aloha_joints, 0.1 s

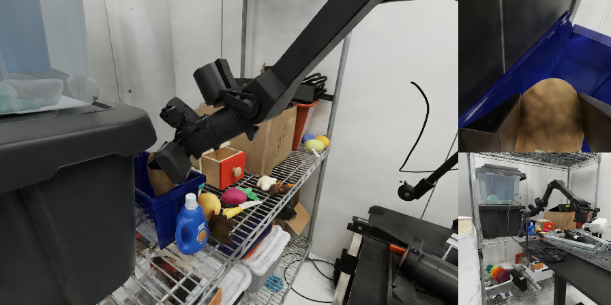R joints 2 146 96 16 -24 -21, 628 94 174, 75 43 -51, 54 -84 9, 36. Camera 256 324 357, 59 -72 -37, -77 -64 2
[0.040, 2.544, 1.681, 0.274, -0.411, -0.364, 0.42]

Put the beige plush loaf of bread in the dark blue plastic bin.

[0.048, 2.577, 1.777, 0.140, -0.386, -0.374, 0.34]
